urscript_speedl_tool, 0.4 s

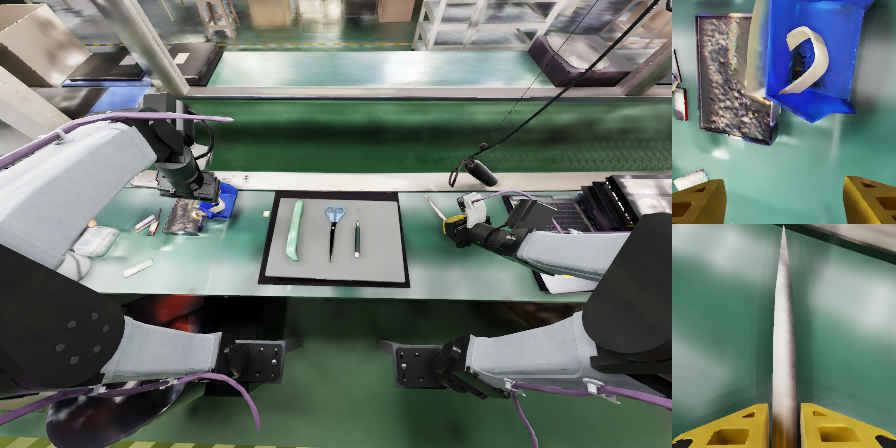R 319 541 279, -31 65 69, 91 0 41, 9. L -347 408 291, -40 89 20, 92 39 7, 50. Camera 561, -2 89 46, 100 2 0

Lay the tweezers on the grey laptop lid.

speedl(in_tool([0.067, -0.242, -0.063, -0.41, 0.09, 0.35]), a=5) # right
rq_move(255) # right
speedl(in_tool([0.000, 0.000, 0.000, 0.00, 0.00, 0.00]), a=5) # left
rq_move(119) # left
